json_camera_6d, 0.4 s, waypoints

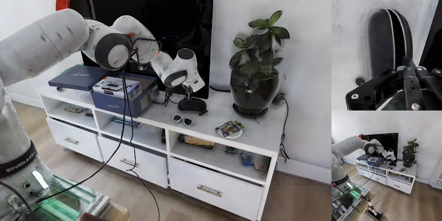R 139 -78 1246, 15 46 87, 16 -88 44, 0. Camera 700, -7 -84 -54
{"arm": {"position": [0.139, -0.078, 1.246], "rotation": [-0.975, -0.071, 0.210, 0.159, -0.883, 0.441], "gripper": 0.000}}

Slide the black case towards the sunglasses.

{"arm": {"position": [0.144, -0.059, 1.259], "rotation": [-0.974, -0.064, 0.217, 0.175, -0.820, 0.545], "gripper": 0.000}}
